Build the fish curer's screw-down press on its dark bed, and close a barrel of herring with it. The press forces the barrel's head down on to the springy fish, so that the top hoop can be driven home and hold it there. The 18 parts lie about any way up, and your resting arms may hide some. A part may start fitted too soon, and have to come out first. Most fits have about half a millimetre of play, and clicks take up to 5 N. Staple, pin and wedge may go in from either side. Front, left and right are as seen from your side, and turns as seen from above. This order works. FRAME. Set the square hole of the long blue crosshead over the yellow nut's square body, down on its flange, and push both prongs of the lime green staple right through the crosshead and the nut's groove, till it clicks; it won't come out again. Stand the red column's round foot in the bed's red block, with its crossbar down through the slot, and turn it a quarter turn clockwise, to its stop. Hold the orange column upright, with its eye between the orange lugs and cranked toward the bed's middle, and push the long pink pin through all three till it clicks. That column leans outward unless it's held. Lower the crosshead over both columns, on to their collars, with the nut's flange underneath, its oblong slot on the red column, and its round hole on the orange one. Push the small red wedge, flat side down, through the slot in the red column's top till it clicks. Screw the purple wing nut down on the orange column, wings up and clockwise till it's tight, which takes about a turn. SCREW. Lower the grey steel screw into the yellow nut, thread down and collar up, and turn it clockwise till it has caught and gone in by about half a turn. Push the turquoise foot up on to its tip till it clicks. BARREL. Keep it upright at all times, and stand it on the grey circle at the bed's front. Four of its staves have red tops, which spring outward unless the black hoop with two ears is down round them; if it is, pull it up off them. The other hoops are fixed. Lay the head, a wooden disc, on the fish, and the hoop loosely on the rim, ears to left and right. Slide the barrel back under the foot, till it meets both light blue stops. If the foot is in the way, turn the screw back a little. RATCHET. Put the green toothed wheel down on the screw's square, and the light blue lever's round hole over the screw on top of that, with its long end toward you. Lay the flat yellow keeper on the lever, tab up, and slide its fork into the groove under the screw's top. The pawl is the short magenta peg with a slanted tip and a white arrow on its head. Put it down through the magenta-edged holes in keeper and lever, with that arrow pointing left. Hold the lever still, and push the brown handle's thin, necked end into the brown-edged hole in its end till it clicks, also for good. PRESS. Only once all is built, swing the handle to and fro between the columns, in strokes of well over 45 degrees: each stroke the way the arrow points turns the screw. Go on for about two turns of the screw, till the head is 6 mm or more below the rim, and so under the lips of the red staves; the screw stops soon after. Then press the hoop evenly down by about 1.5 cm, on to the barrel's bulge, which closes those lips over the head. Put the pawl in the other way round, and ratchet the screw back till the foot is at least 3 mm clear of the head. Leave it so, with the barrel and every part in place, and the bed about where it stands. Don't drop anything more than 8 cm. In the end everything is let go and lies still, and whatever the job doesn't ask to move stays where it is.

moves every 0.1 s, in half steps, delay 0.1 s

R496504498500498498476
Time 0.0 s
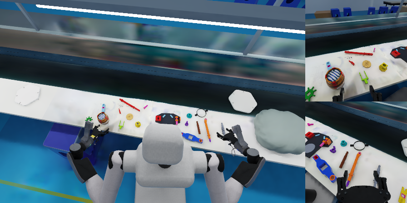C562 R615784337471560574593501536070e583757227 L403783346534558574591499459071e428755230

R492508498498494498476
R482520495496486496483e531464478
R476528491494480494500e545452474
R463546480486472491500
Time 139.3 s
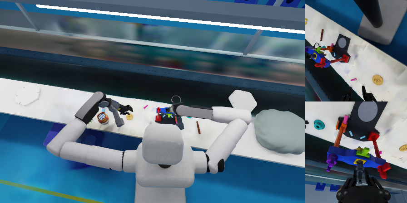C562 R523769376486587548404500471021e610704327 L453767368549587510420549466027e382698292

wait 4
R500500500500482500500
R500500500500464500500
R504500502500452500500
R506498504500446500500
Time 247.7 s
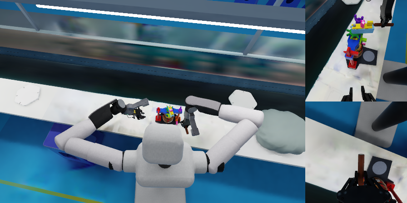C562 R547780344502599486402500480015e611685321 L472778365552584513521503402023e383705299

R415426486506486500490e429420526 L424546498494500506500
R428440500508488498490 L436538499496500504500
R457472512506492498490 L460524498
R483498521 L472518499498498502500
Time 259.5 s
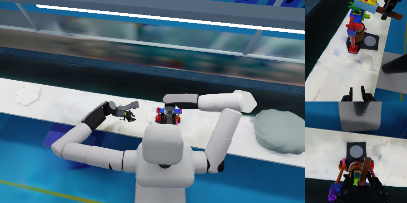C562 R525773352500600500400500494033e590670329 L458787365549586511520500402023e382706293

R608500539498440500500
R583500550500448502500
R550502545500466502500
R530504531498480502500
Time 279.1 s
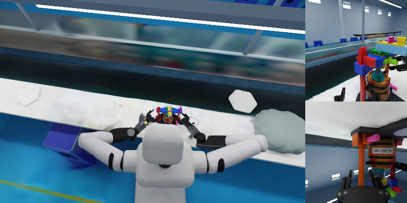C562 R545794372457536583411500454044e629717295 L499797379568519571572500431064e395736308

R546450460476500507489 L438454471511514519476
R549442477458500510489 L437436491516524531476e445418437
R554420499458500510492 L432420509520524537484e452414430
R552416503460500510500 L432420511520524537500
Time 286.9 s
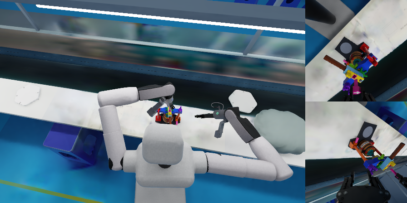C562 R570766358444577531417451472034e633704265 L523755370517598511447500585022e440674341

L498498498500570502490
L492496498502580506490e521460483
L488498497500592508490e529452480
L484498495501602510490e535450478
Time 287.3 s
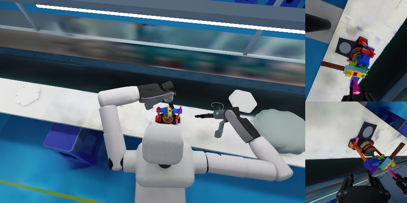C562 R570766358444577531417451472034e633704265 L527754371523597506476499597022e442672340

L474500491503610512490e537456480
L463500490503612516490e535466484
L462502494503604516490e534480492
L478500501505584510490
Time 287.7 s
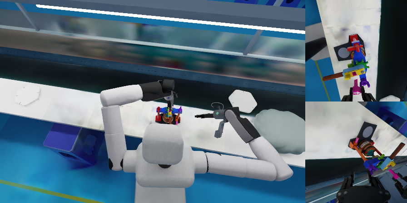C562 R570766358444577531417451472034e633704265 L525754369521598495534498594022e446667338

L496498504504568504490
L502498502502566502490
L502500502500566500490
L502500500500566500490
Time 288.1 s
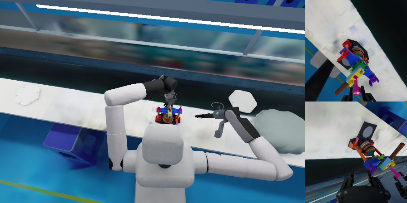C562 R570766358444577531417451472034e633704265 L523755370512598487581498558022e452667338

L504498500502566500490e534492494
L506498500502566500490e538486490
L500500504504560500490
L500504504502556500490
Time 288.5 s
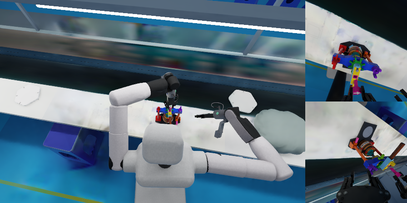C562 R570766358444577531417451472034e633704265 L523755369504599484599498514022e458667338

L502508500500532500490e526492493
L504510500500508500490e527482485
L498504504
L500500502
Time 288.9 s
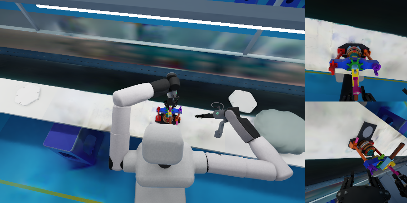C562 R570766358444577531417451472034e633704265 L523756369502599484600498500022e461666337

hold
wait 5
L498502500
L496506500
L494506500500498500490
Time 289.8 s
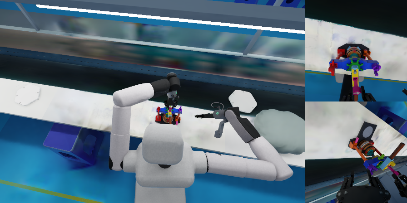C562 R570766358444577531417451472034e633704265 L524757369502599484600498500022e462666337

L496506500
L496508500e508494496
L498510500e510496495
L498508500
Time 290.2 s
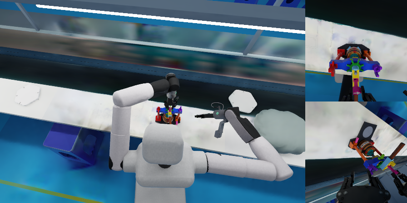C562 R570766358444577531417451472034e633704265 L523758370503599484600497502022e462665337

L500508500
L502508502
L502508502
L502508502
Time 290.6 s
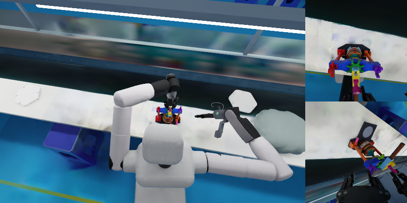C562 R570766358444577531417451472034e633704265 L523759369502599484600498501022e463665336

L500510502
L500510502
L500510500
L498508500
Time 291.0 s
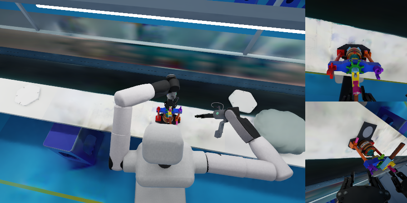C562 R570766358444577531417451472034e633704265 L524761370503599484600498501022e463666337

L498510500
L498512500
L498512500
L498510500
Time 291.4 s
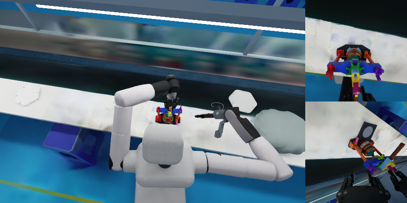C562 R570766358444577531417451472034e633704265 L524762370503599484600497501022e463667337

L498510500
L498510500
L498512500
L498508500
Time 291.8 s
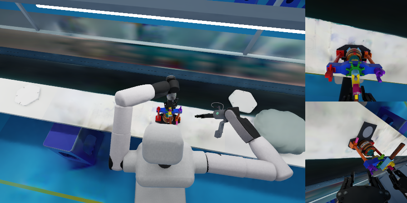C562 R570766358444577531417451472034e633704265 L524764370503599484600497501022e463667337

L498504500
hold
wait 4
L498502500500500500519
L498502500500500500519
